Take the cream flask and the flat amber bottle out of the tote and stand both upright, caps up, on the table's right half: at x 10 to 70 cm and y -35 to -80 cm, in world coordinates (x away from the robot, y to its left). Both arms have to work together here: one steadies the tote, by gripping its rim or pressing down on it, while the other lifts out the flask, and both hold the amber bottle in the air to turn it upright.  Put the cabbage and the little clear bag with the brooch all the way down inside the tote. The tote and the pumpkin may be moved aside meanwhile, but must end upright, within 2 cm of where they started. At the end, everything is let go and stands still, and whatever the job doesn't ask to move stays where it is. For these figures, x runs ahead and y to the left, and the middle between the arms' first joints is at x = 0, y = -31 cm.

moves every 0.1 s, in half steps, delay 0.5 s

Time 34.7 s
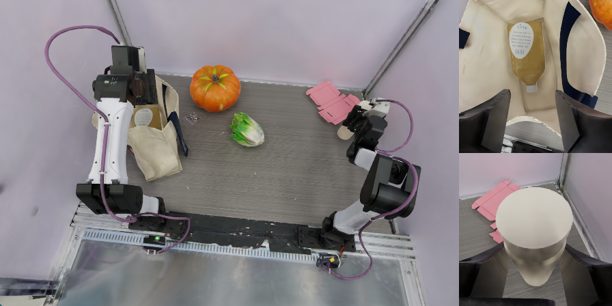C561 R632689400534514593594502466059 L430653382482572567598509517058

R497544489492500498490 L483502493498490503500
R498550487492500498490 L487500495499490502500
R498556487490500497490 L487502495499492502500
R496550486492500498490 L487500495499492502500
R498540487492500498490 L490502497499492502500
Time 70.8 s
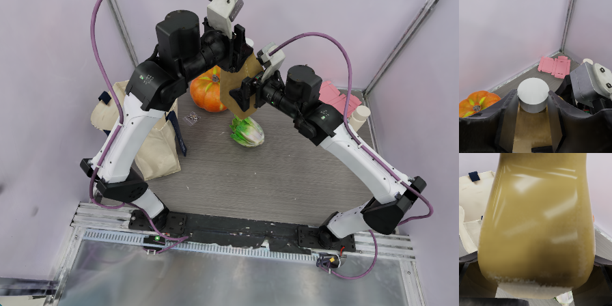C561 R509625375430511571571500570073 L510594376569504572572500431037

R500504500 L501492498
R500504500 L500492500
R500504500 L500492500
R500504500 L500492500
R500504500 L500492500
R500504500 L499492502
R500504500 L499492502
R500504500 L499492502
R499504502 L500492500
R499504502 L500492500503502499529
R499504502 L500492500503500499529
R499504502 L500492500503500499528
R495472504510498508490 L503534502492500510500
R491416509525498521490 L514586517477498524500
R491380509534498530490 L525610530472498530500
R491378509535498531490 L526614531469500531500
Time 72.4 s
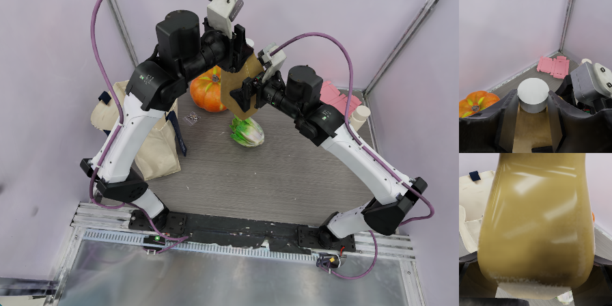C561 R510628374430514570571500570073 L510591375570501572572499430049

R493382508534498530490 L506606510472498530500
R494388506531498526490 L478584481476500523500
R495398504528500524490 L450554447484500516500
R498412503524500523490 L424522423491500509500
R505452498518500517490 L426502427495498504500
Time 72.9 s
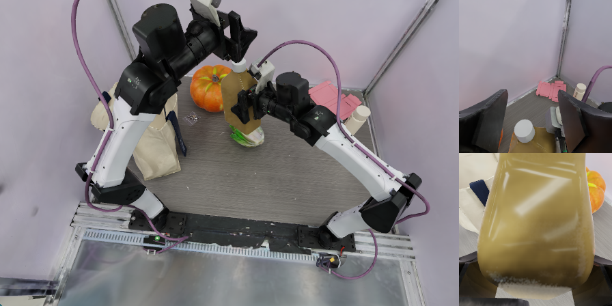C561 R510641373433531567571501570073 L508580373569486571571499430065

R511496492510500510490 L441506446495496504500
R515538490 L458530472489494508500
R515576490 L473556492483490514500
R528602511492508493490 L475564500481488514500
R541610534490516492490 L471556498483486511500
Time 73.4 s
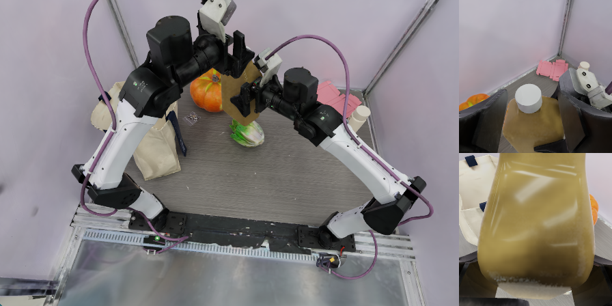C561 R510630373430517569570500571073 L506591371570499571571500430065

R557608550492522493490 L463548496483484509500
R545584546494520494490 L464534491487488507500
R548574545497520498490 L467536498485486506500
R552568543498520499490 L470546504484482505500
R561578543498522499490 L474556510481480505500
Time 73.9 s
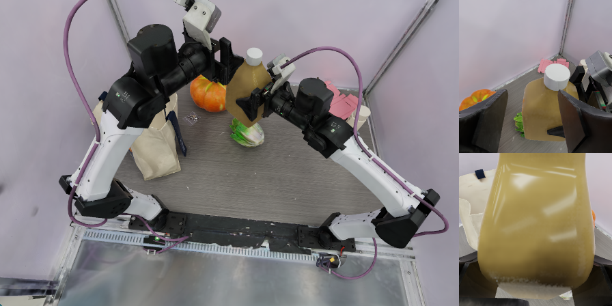C561 R514629369429509570570500572073 L501593368569500573573500431065

R549572536497518498490 L475548509482482504500
R552578538495520497490 L472540509485480503500
R552584538495520497490 L472540509486480501500
R562592541495522497490 L472550514483476502500
R550582533495518497490 L472540509486480501500
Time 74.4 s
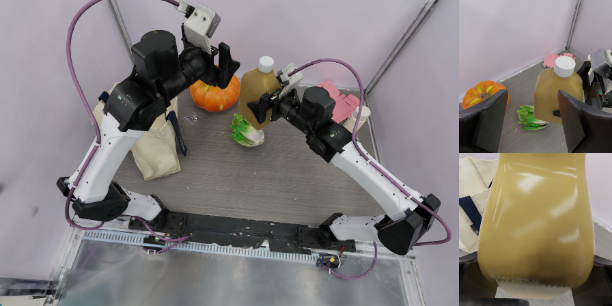C561 R525639375437511577577500563073 L499598369564505577577499436065

R555582537495520497490 L470536509488478500500
R556580536497520498490 L471538511488478500500
R565586536497524498490 L469550515486474501500
R551578528495520497490 L471536511488478500500
R558580532494520499490 L471538511489476499500
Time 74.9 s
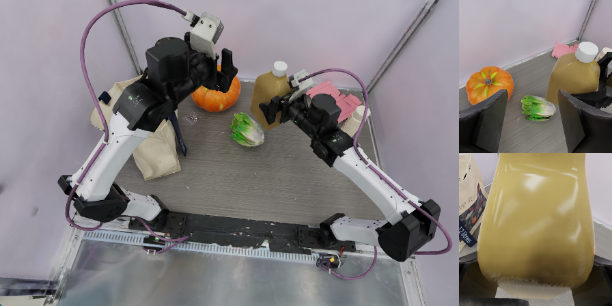C561 R536647380446511584584500554073 L498607373556512582583497444065

R560582531496522500490 L470542513489474499500
R571590537497524498490 L470554517488472500500
R557586529494520499490 L469542510488476500500
R559590530492520498490 L469540510491476500522
R558594532492520498490 L468542512491472500522
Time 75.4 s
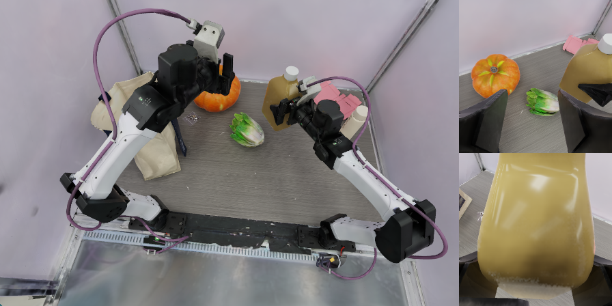C561 R547655386456511589590500544073 L496614377547518586588496453065

R567606535492524498490 L468562516488470500516
R552606529488520498490 L469548510489474499500
R560614529486520497490 L470548513491474500500
R564614529488522498490 L469548515491472500500
R574614532489524499490 L469562519488468500500
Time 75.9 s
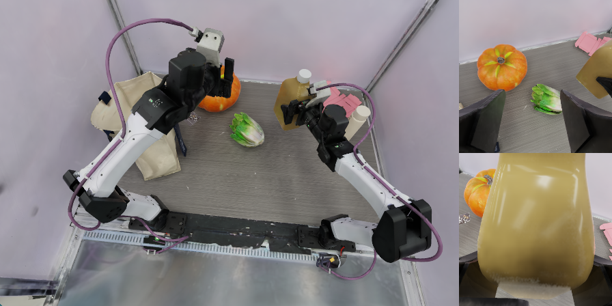C561 R558660390467508594594499533073 L494623380537523590593496463078

R558604523489520499490 L472554514490474501500
R564606522487522499490 L474558518490472501500
R565604518489522499490 L470564520490470501500
R575606521491524500490 L468574525487466502500
R560600515488518500490 L470562520489472503500
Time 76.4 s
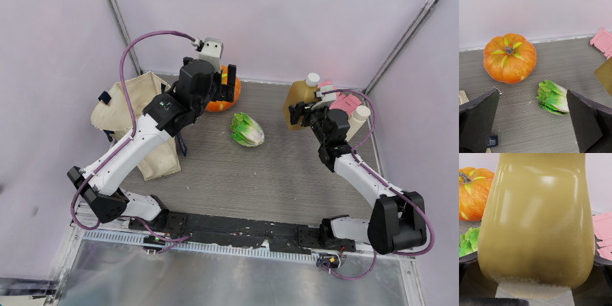C561 R568668394476507597597499524073 L492633384525527593597495475086

R567606512488520500490 L467566523489468503500
R565604511488520500490 L464570523492466502500
R565602511490520501490 L463576525492464502500
R550610505488516500490 L461588529491462504500
R537614495488514500490 L461590529491462504500
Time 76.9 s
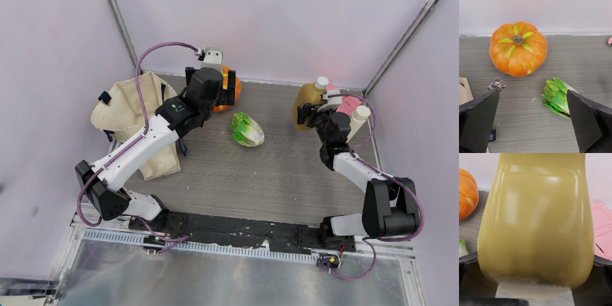C561 R579677400488507599599499512073 L490644388513532594599495488086

R522610489488510500490 L461582529494462503500
R512606486488508500490 L459582528494462503500
R509598484490506501490 L459584528495462502500
R510590483490506501490 L459584525496462503500
R508588482490506501490 L457586524495460504500
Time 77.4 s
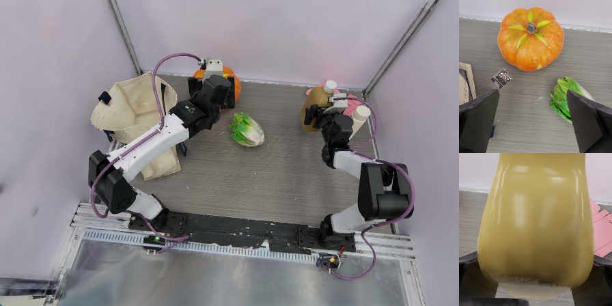C561 R590685404498507600600499503073 L488658393499537593600496503086

R509586480488506500490 L455586523497460505500
R509586480488506500490 L455580523497462505500
R508584477487506502490 L456560512498470503500
R509582475486506501490 L458546509500472504500
R509580475486506501490 L460536505500476504500
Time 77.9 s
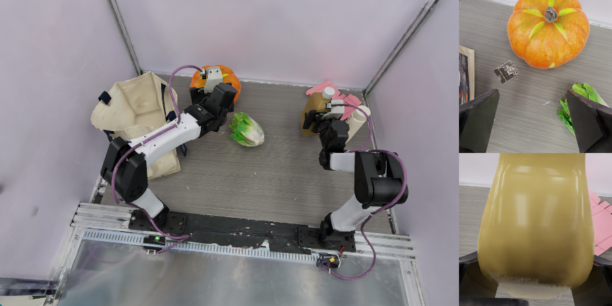C561 R591693405499507600600499501073 L485674399483540590598498520086

R509578475486506501490 L460536505499476506500
R509580475486506501490 L459540504496478507500
R508582473484506500490 L461536501495480509500
R508580473483506502490 L463528497495482509500
R509580471483506502490 L466524495495484509500
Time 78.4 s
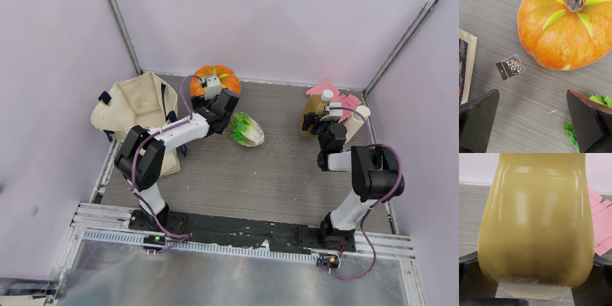C561 R591697405499506600600499501073 L482687404471542586594498533086

R508578473483506502490 L466522495495484509500
R508578473484506500490 L466522495495484509500
R509580471481506501490 L466522495497484510500
R509578471481506501490 L467516493497486510500
R508576470481506501490 L469510490497486510500
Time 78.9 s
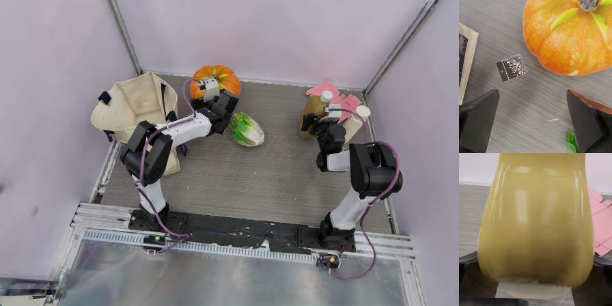C561 R591698406499505600600499501073 L480693407465542584592498539086

R508576470481506501490 L470506488495488509500
R508576470481506501490 L470506488495488509500
R508572473481504501490 L471506486494490510500
R506550481488504500490 L471506486494490510500
R504518493 L473508487494490510500
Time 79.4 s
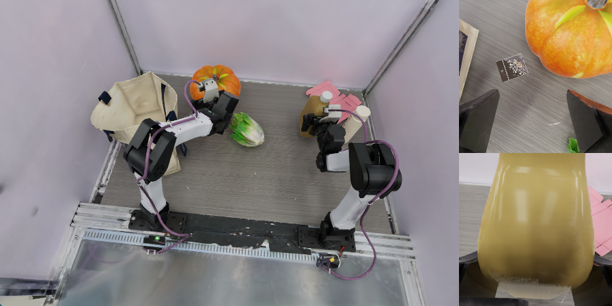C561 R591698406499504600600499501073 L479696408463542583591497542086

R503514495 L480508487492494510500
R503514495 L485508489493496508500
R501514494495500502490 L493506492494498506500
R500514496493500501490 L497502496
R500514496493500501490
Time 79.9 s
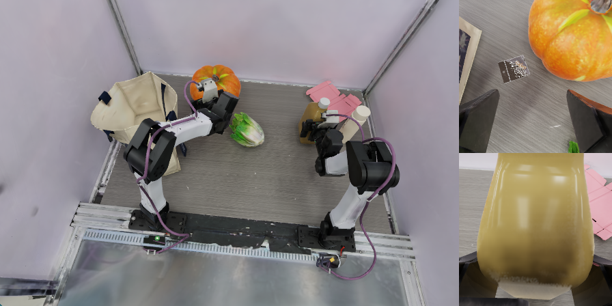C561 R592706403501510599600499499073 L478696408460541582589497545086

R500514496493500501490 L503496502
R499514497493500501490 L504494505
R499514497495500502490 L506492506
R499512497495500502490 L506492506
R499512497495500502490 L504492505
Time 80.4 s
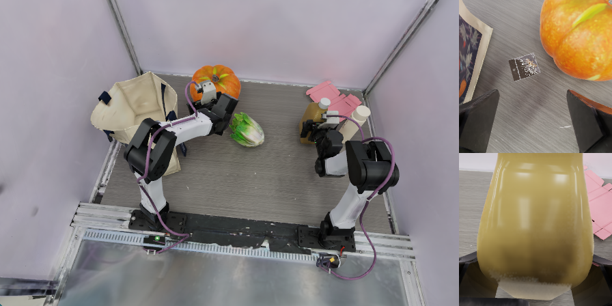C561 R592706402502509600600499498073 L475697406456542579588503547086

R499512497495500502490 L504494505
R499512497495500502490 L503496502
R499512497 L503496502
R499512497 L503496502
R499512497 L503496502
R499512497 L503498502
R499512497
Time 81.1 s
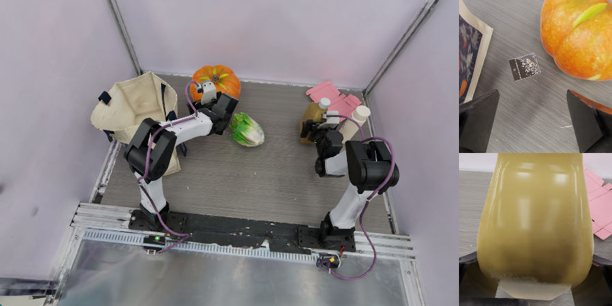C561 R593706402502509600600499498073 L475697406456542579588503547086

R499512497
R499510497495500502515 L496522507
R499510497495500502515 L490546513503498499500
R500508475495500502515 L481570517503494502500
R500500454 L471596516499494506500
R500494434 L460600514498492508500
R500492427 L455586516499492506500
R499492419 L454566518503492504500
R501496411 L455554516503494502500
R501504432496498495500 L467540507
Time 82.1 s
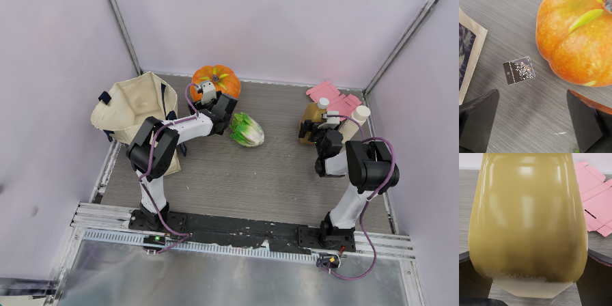C561 R592707401502511599600501498087 L475701409456540580587499548086

R508500431494500494500 L471536502
R514502430490502494500 L474536502498500503500
R512512433487502495500 L478534499
R523504437484504496500 L481534494494500503500
R531512444477506496500 L488530489492502502500
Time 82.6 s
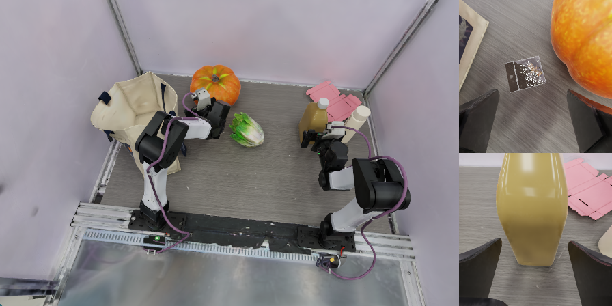C561 R592703387502509600600502498087 L468714413451539578585500553086

R540524436467508498500 L492526486492502502500
R533526436469508499500 L493526484492502502500
R521538445466502499500 L492526486492502502500
R513546457466500499500 L493524487492502502500
R508540465468498500500 L496518491495502502500
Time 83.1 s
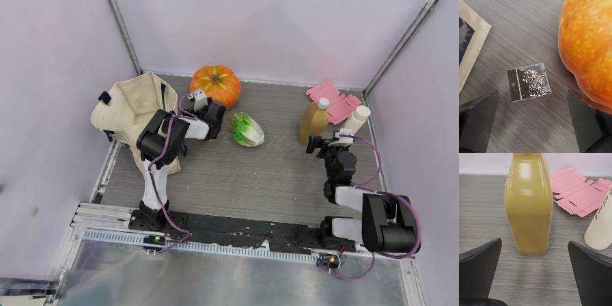C561 R595695377505506600600502495087 L465716416449537578584499555086

R505522475476498498500 L497510496
R504508481483496497500 L499504497
R502506485486496497500
R503506486488496498500
R502500488489494496500
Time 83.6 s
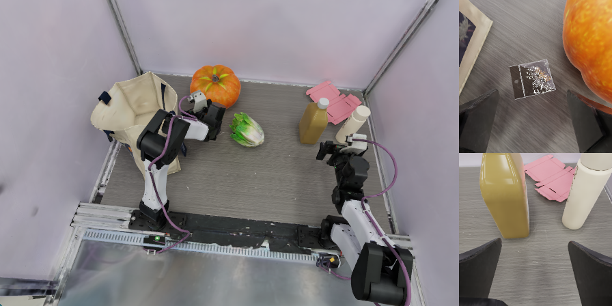C561 R603693366514515598599502485087 L464718414449538577584501555086

R501496489490494497500
R498496495493494496500
R496498500494492494500
R495502502494492494500
R495500504496492495500
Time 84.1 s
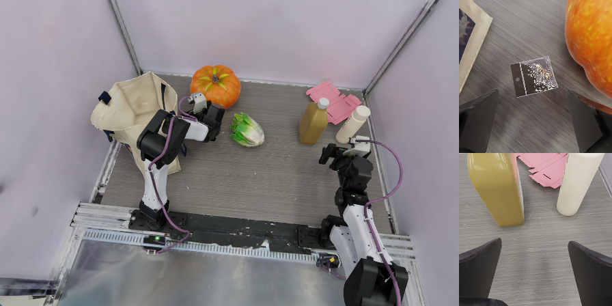C561 R604694362517522596598502483087 L464719414450539577584501554086

R494496506497492494500
R494494506497492494500
R497494505498494495500
R498496503498496495500
hold
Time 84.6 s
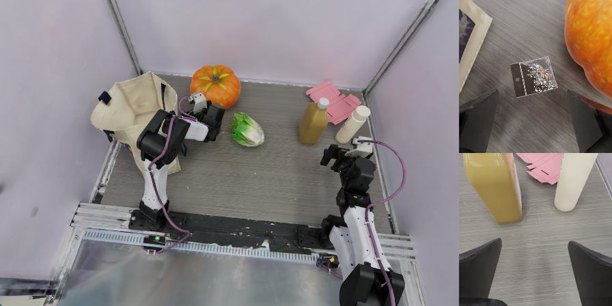C561 R605694360517524595598502482087 L464719414450539577584501554086

hold
hold
hold
hold
L497502505
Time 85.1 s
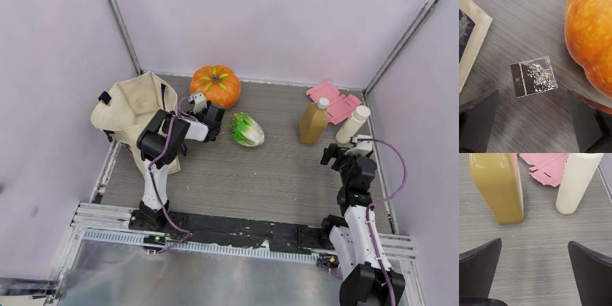C561 R605693361515524596599500484087 L464719414450539577584501554086

L495504509
L490508513
L489510515500498500500
L490512517
L495510518
L497506521501498498500
L498502524
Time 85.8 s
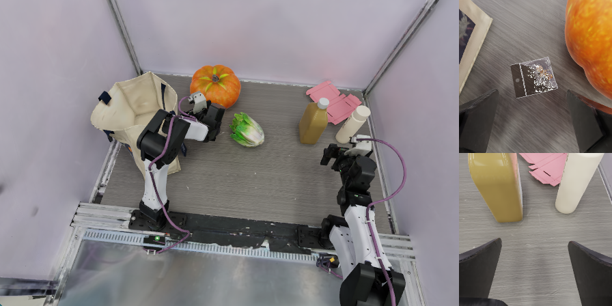C561 R605693361515525596599499485087 L464719414449539577584501554086

L499500527
L503498527505500496500
L507498524505500496500
L511498522506502497500
L513500521507502495500
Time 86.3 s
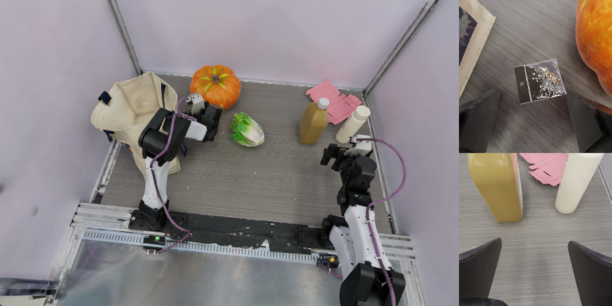C561 R605693361515525596599499485087 L461723415447539575583504556086

L512502520506502497500
L511506517
L508510514
L508516511
L500500500500500500500
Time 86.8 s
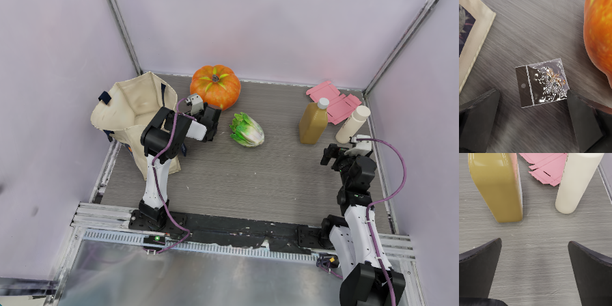C561 R605693361515525596599499485087 L459726416447540575582504557086

L500500500500500500500
hold
hold
L499504497
L499506497
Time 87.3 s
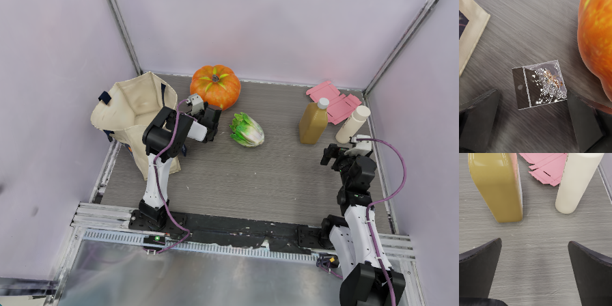C561 R605693361515525596599499485087 L460726418447537576582500557086

L499506497497500501460
L499506497497500501460
L499506497497500501460
L499508497497500501460
L499508497497500501460
L499506497497500501471
L499506497497500501493
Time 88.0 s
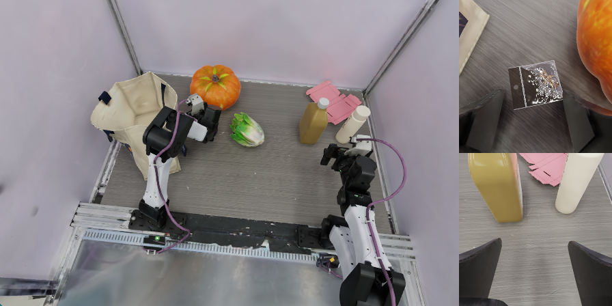C561 R605693361515525596599499485087 L460726418447537576582500557062

L499506497
L499506497
L499506497
L499506497
L499506497
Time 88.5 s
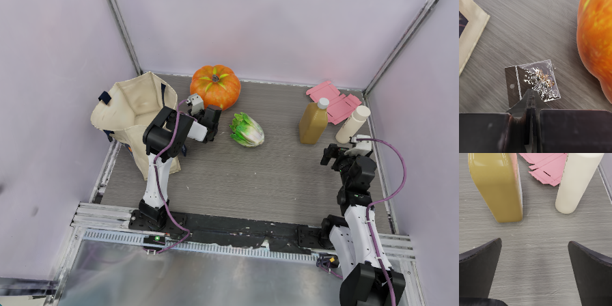C561 R605693361515525596599499485087 L460726418447537576582500557000

L499506497
L499506497
L499506497
L499506497
L499506497
L499506497
L499504497
L499516497
L499526497
L506526490
L513526480
L521524470496504500500
L518524467494504499500
L521524462493504501500
L518524467491506500500
L518524467491508500500
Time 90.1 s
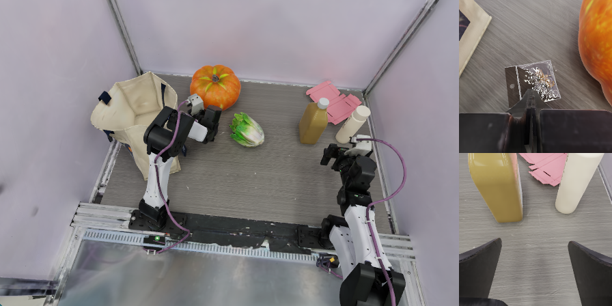C561 R605693361515525596599499485087 L460726419446535576581499558000

L519524465488508500500
L523524463488508500500
L524524461488510500500
L522524464487510499500
L518524467487510499500
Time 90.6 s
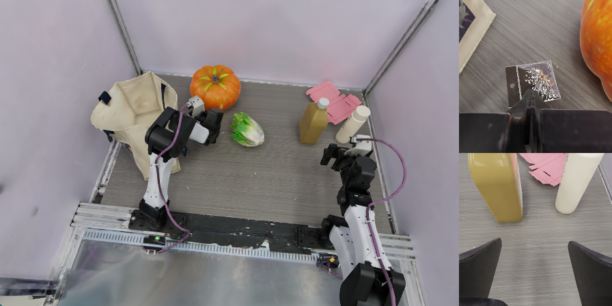C561 R605693361515525596599499485087 L461726417443533576579497561000

L516524472487510499500
L515524474485512498500
L515524474485512498500
L515524474485512498500
L515524474484512500500
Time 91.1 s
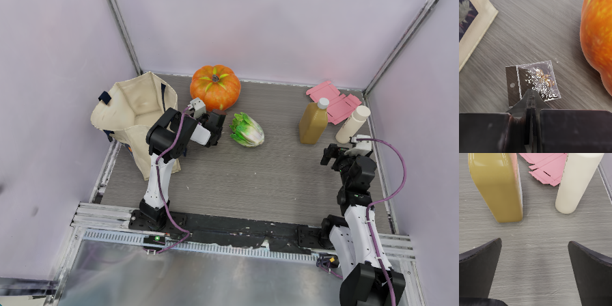C561 R605693361515525596599499485087 L462726415442532575579497562000

L516524475484512500500
L521524466484512500500
L529524457484512500500
L534524448484512500500
L536524444486512501500
L534524443487512499500
L533522445487510499500
L530522446485510498500
L530522446485510498500
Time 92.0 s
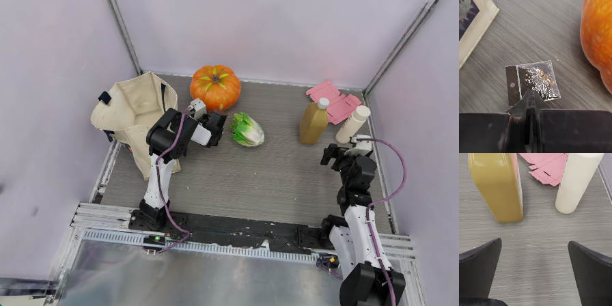C561 R605693361515525596599499485087 L463726414442532575578497562000

L530522446486510497500
L531522444488510498500
L531522444488510498500
L532522447486510497500
L524522456486510497500
